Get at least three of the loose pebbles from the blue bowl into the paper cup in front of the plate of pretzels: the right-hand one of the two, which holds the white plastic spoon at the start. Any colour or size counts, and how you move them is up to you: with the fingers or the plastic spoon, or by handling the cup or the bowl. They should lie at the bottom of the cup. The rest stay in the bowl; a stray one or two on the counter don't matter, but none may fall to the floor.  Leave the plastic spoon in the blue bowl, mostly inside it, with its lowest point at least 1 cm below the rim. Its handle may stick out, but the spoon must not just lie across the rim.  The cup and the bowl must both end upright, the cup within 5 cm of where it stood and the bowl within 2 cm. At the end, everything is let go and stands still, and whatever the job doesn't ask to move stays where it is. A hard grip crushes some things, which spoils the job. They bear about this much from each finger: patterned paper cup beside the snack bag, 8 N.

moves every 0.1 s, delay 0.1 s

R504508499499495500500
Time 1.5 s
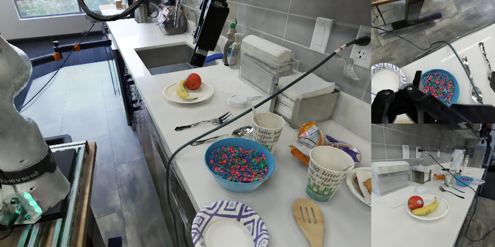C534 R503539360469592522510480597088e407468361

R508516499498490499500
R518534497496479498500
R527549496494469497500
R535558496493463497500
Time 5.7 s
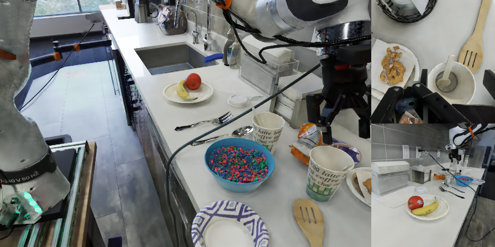C534 R578583349511590458401507488074e455491371

R502529485500501500462
R502523488500500499473
R501515492500500499483
R500510494500500499493
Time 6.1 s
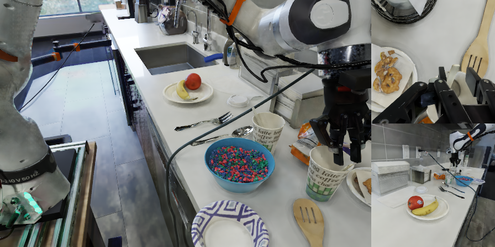C534 R579592344511590459401506488029e458495370

R499505496
R498503497
R498501498
R498501498
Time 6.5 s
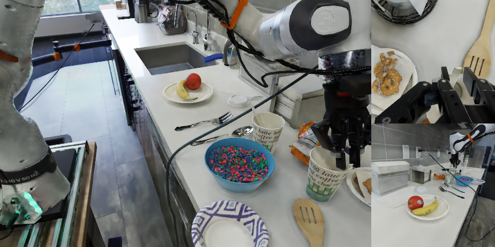C534 R579593344511590459401506488026e459495370

R498501498
R498501498
R498501498
R497501499
R498500500
R498499501
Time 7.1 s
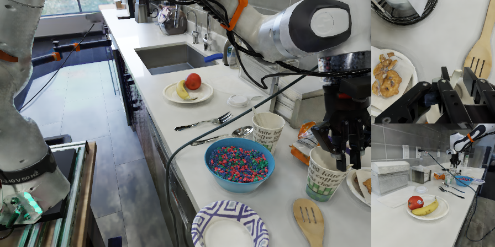C534 R579594343511590459401507488026e459495370

R498498501
R498498501
R498498501
R498498501500501500474
R499498501500501500474
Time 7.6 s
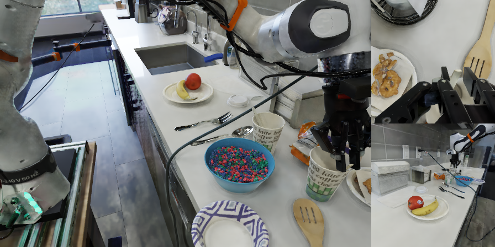C534 R579594343511590459401507488024e459495370

R499499501500501500477
R499499500500501500488
R498500500500501500491
R499500500500500500491
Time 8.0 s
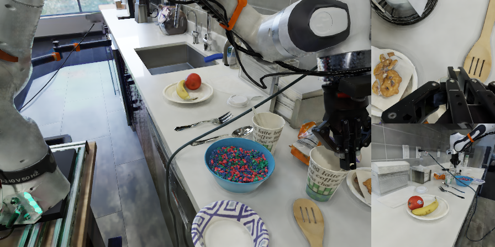C534 R579594343511590458401507488009e459495370

R499500500500500500491
hold
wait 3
R495491495504504499491
R489481490507508498491
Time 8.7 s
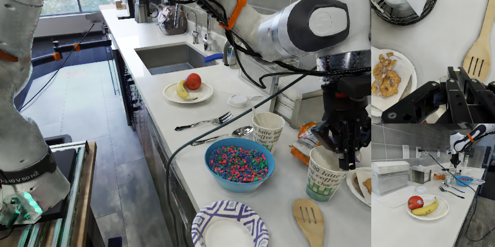C534 R579594343511590458401507489009e458494369

R480470483516516495491
R472461478523523493491
R467461477528528492491
R465463481530530491491
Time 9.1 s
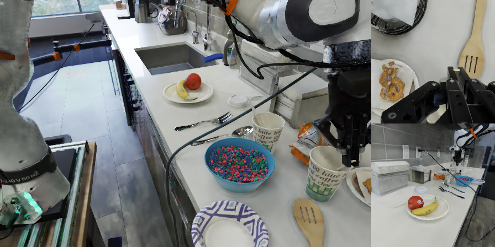C534 R575586338511595469401513506009e453490366

R464470491530530491491
R464475499530530491491
R456484511530529491491
R449490519530529490491
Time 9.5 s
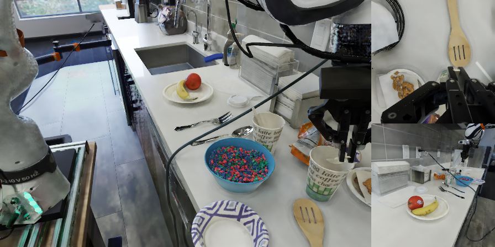C534 R566577332513599491408516537009e444482360

R435505530525525491491
R423516537520520492491
R416524543516517493491
R412527545513515494491
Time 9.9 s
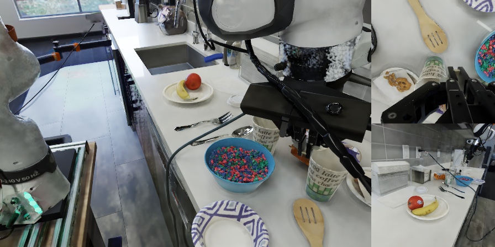C534 R551577336522597513423509564009e429474360

R413527544512513494491
R416526542511512494491
R432529534508509494491
R447533527506507494491
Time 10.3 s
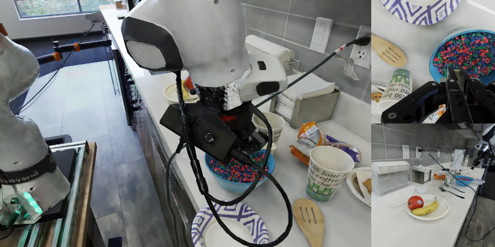C534 R523589351528593523436500577009e409468363

R469533517503504495491
R486533509501502496491
R500527502500500497491
R508524498499499497491
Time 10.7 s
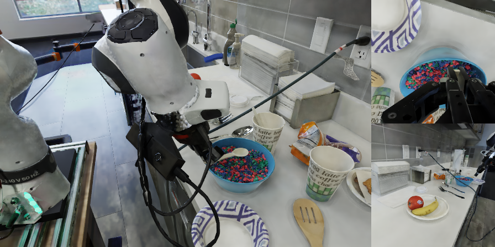C534 R510600357532591526441498581009e404468364

R513516496499498497491
R514509496499498498491
R516502496499498498491
R517498497499499497491
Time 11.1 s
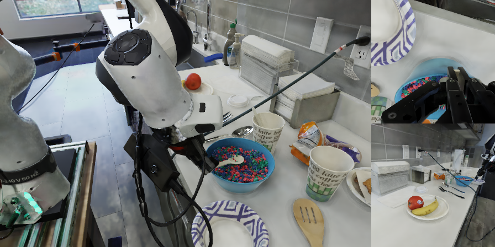C534 R508606357532591526441498580009e408468363

R518496497499499497491
R517497497499499497491
R515498498
R510500498
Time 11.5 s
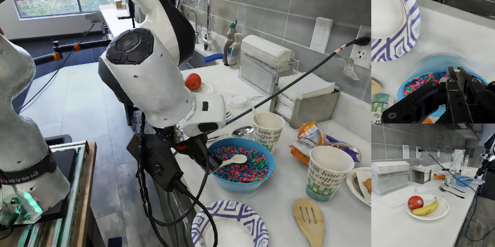C534 R510605357533591526440499580009e409468363

R505502499
R501502499
R499500500
hold
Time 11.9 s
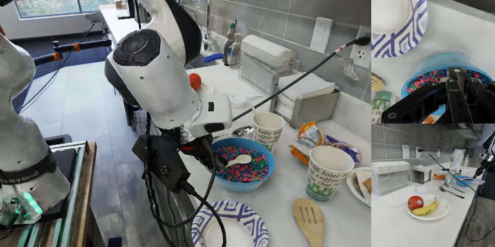C534 R513605356534590526440500580009e411469363

hold
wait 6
R498499500500500500514
R498499500500500500509
R498499500500500500509
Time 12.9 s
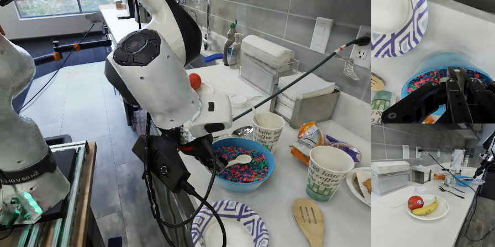C534 R513605356534591525440500580014e411469363

R499498500
R501488500499500501500
R504478500498500503500
R516479502493498510500
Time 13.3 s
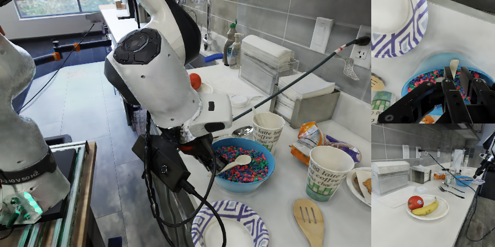C534 R513605356533591525440501580018e411469363

R518484502493499511500
R530492503489498517500
R525499501491499515500
R533508499488499520500
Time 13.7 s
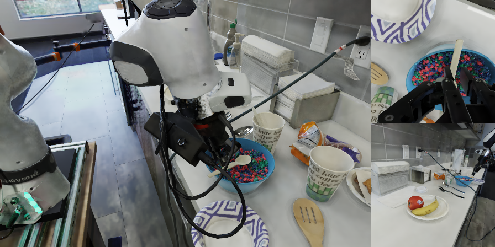C534 R518598357525596516438503578018e410468364

R539517497486499524500
R536524496488499522500
R532529496491500517500
R521527496496500511500
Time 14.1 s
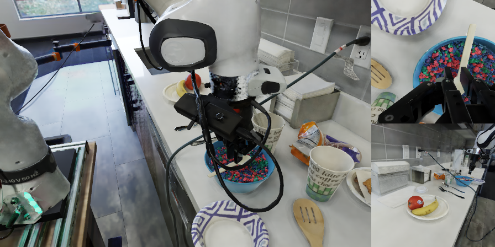C534 R524598358510599504436503577018e419470364

R511521496498501508500
R505512497499501506500
R502506497499500505500
R501503498499500505500
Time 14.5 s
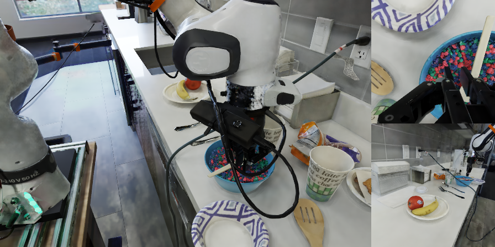C534 R530604357504600501436502577018e429474364

R500504498500500505500
R501504499500500504500
R501505499
R501504498
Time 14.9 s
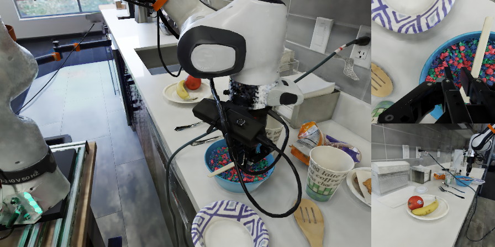C534 R529604357501600500436500577018e430474364

R500503499
hold
hold
R499498501
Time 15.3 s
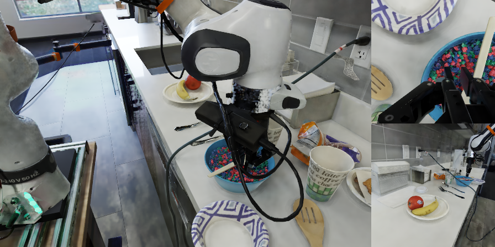C534 R530606357499600500436499577018e431475364

R499498500
R499498500
R499498500
R499498500
R499498500
R499498500
R497506499
R496515499
R495521499
R495525499
R498524498
